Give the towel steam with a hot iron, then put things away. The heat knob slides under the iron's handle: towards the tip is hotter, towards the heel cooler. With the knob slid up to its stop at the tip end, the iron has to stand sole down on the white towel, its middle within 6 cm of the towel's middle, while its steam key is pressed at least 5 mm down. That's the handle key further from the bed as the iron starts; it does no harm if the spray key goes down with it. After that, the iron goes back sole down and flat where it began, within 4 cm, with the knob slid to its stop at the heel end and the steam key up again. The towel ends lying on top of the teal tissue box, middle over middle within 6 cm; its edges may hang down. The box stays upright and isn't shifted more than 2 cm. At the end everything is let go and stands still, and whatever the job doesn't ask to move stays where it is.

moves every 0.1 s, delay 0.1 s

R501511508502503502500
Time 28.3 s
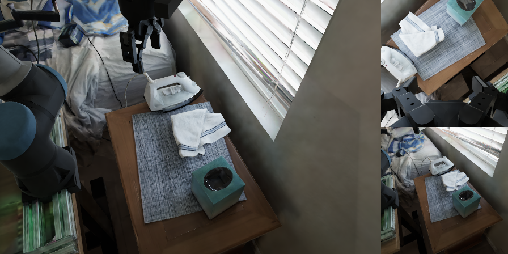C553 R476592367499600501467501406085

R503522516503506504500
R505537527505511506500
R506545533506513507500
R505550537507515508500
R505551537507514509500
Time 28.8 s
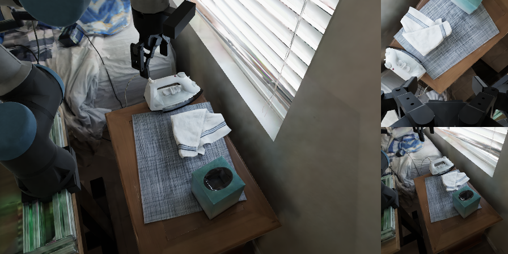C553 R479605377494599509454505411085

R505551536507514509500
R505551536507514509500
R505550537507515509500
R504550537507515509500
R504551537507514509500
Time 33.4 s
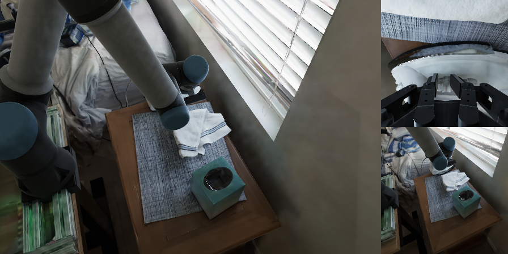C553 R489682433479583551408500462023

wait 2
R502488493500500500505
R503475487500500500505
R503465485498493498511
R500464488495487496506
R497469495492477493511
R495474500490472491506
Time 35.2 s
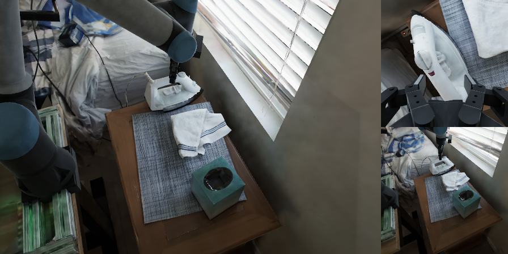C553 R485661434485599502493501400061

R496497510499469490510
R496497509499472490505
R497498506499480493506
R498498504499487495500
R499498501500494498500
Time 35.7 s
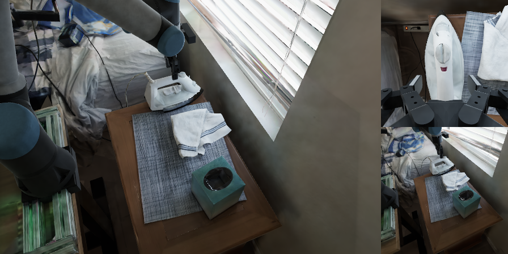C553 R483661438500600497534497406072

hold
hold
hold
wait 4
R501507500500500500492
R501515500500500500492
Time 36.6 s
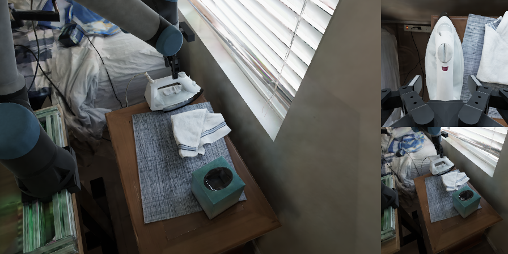C553 R483661438502600497538497408072

R501524499500500500481
R501528498500500501488
R501524498500500501485
R500517499500500501495
R499508499
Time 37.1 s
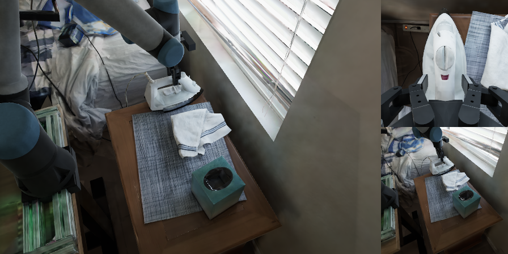C553 R484670438502600498538497408051

R499505499
R499503499
R500503499
R500503499
hold
hold
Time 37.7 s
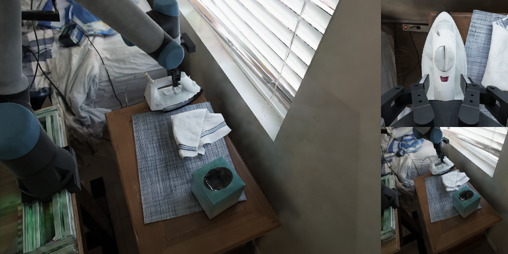C553 R484671438501600497538497408049

R500500500500500500488
R500499500500500500488
R500498500500500500460
R500498500500500500462
R500497501500500500464
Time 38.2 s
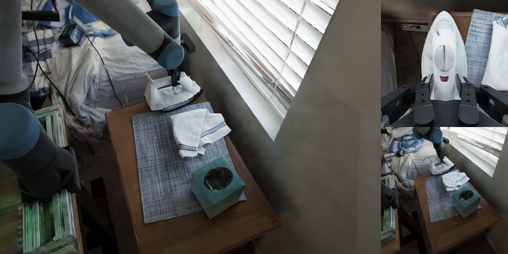C553 R483671438501600497538497408034

R500497501500500500468
R500497501501500500468
R501497501501500500468
R501497501
R501497501
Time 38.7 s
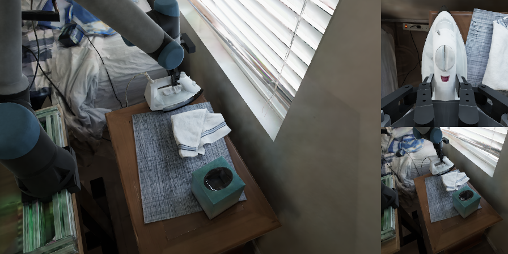C553 R483671438500600498538498408032

R501498501
R501498501
hold
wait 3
R500485500
R500471500
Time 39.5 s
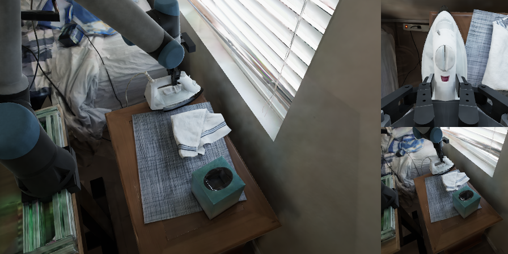C553 R483670438501600498538498408032

R506457490500501500490
R511455481500503500490
R521470462500505501490
R528487451500506502490
R533500442499506503490
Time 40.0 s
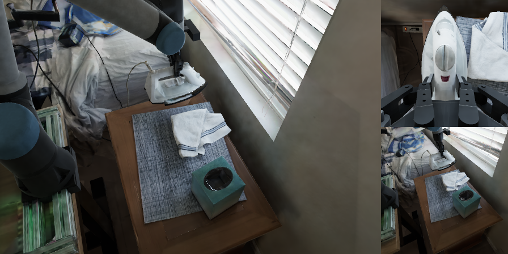C553 R488654429500600498534498406032

R532501443499506503490
R531501443499507503490
R530501442500507503490
R528504446500506503490
R525508451500506503490
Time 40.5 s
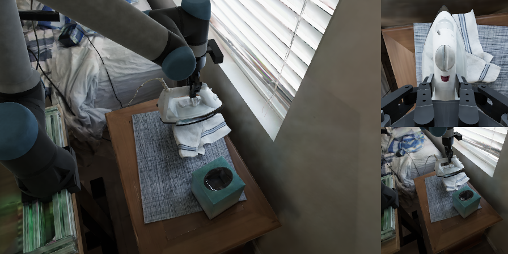C553 R503654403495600498524499403032

R515514470500504502490
R507517485
R500514497
R499508498
R498503499
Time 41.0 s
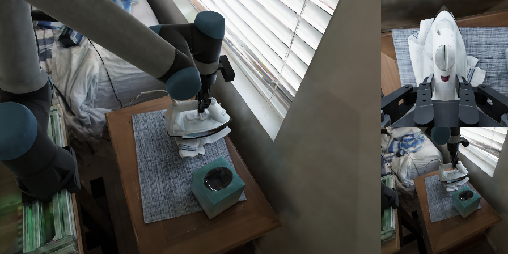C553 R508659393494600498520500402032

R498503499
R498503499
R499502499
hold
hold
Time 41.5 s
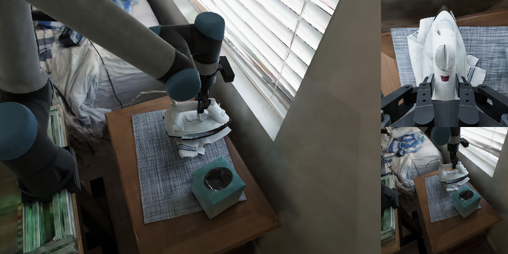C553 R508659393493600498520500402032

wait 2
R500505500
R500508500
R500512500
R500513501
R500511501
R500508500
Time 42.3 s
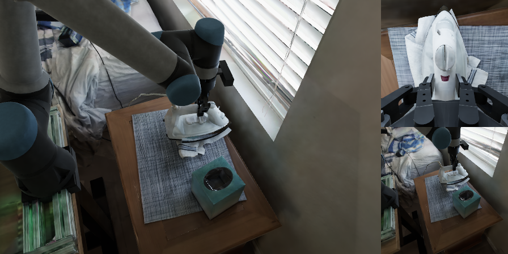C553 R508663393493600498520500402032

R499503500
R499502500
R499501500499499500528
R499501500499499500528
R499501500500500500528
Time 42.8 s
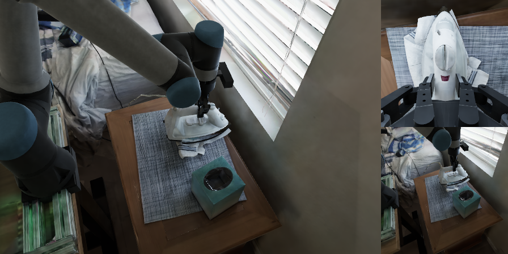C553 R508665392493600498520499402035

R499501501500500500521
R500500500500500500508
hold
hold
hold
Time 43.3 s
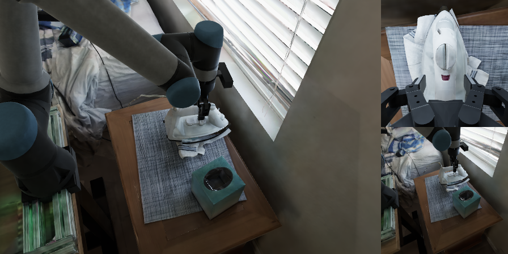C553 R508665392493600498521499402060

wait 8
R501491500
R503482500
R507472500
R510468499
R517477501501500501460
R521488502502501501460
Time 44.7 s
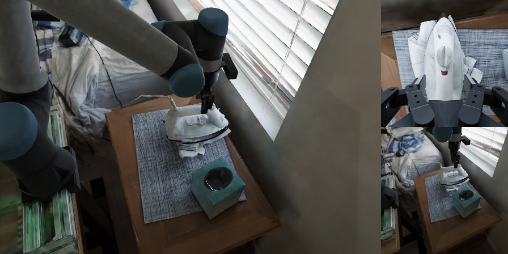C553 R510655393493600498521499402059

R522499503501501501460
R520502502500500500460
R517506501500500500472
R514509500500500501481
R507512500500500501494
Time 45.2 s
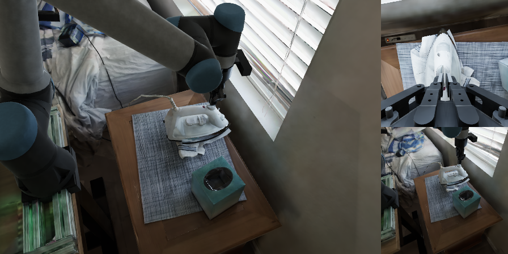C553 R520654394493600499520501402004

R502514500
R499515499
R498515499
R498512499
R498509499
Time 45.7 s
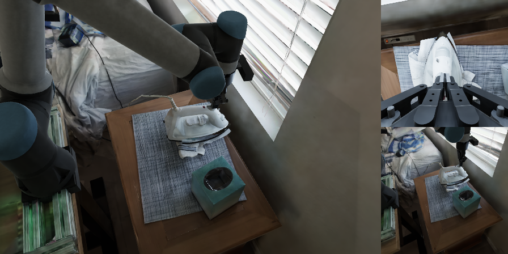C553 R521659394493600499520501402001

R498506499
R497505499
R497504499
R497504499
R498503499
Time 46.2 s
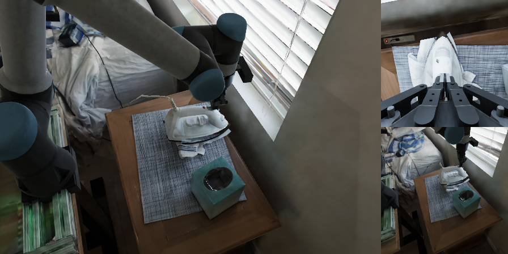C553 R521660394493600499520501402001

R499502499
hold
hold
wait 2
R498490500500500500540
R496480501500500500540
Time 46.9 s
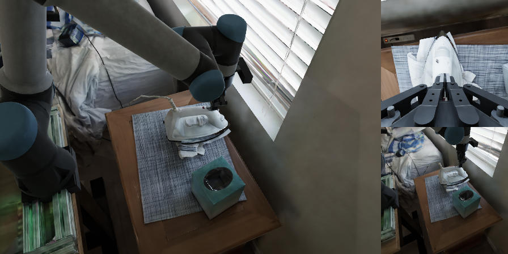C553 R520660393492600499520501402001

R489480500500500500540
R484488499500500499540
R480494498500500499540
R480494499500500499528
R482502499500500499508
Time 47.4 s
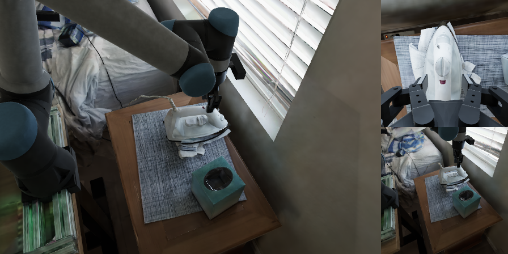C553 R513656393491600499520501402060

R484509500501500498495
R492518500501500498485
R497521501501500499490
R501517501500500499488
R501511501
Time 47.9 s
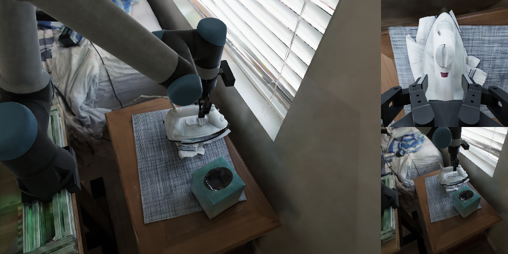C553 R508663392492600499520501402053

R501504501
R501501501
R502498501
R502498502
R502498502
R502498501
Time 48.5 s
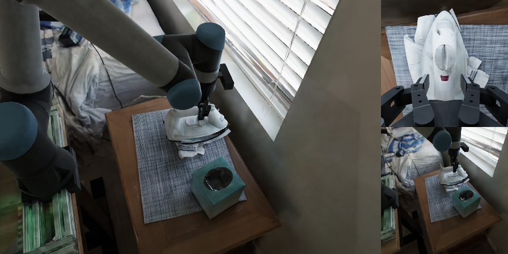C553 R508665392492600499520501402050

R501498500
R501498501
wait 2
R500499500500500500488
R500499500500500500488
R500498500500500500460
R501498500500500500462
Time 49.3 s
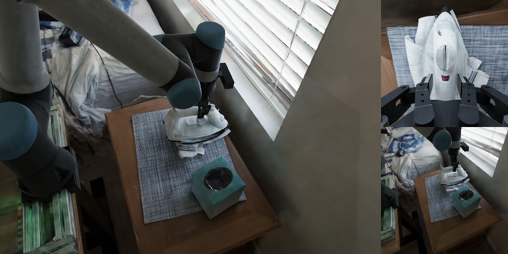C553 R508665392492600499520501402038

R501497500500500500463
R500498500500500500468
R500498500500500500468
R501499500500500500468
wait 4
R500485500
R500470501
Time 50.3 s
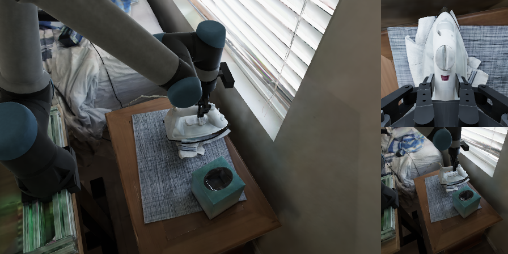C553 R508664392492600499520501402032

R490467520500498499490
R480476538500496497490
R470488554500493497490
R469494556500493496490
R468499558500493497490
